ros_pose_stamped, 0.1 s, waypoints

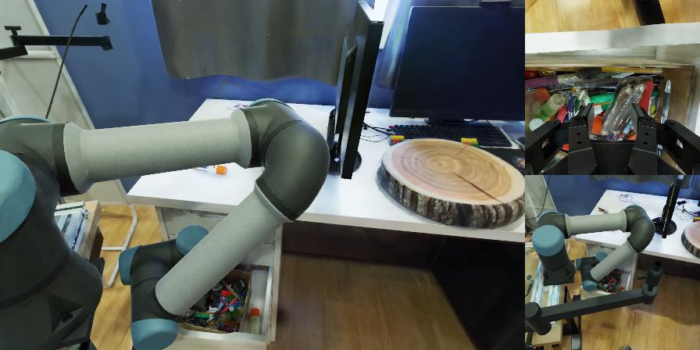R 192 178 -281, -9 9 -99, -89 44 12, 45. Camera 237 -313 490, 23 79 -57, 96 -27 1
pose: {position: {x: 0.1915, y: 0.1777, z: -0.2808}, orientation: {x: 0.528, y: -0.847, z: -0.062, w: 0.013}}
gripper: {position: 0.0446}

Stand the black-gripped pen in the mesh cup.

pose: {position: {x: 0.1916, y: 0.1778, z: -0.2662}, orientation: {x: 0.527, y: -0.848, z: -0.065, w: 0.012}}
gripper: {position: 0.0447}
